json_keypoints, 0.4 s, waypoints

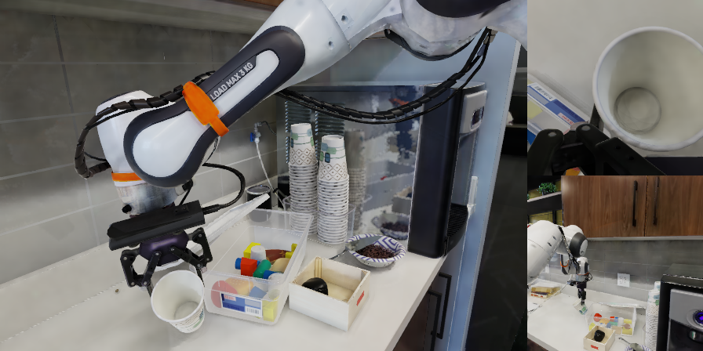R 585 290 121, -15 -10 -98, 49 86 -16, 78. Camera 113 550 488, 67 -69 -29, -72 -69 -3
{"arm": {"points": [602.7, 302.1, 239.0, 561.3, 247.9, 128.7, 609.0, 332.3, 113.0]}}

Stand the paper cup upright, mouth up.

{"arm": {"points": [609.0, 283.5, 231.5, 535.2, 265.4, 126.5, 588.2, 347.4, 120.7]}}
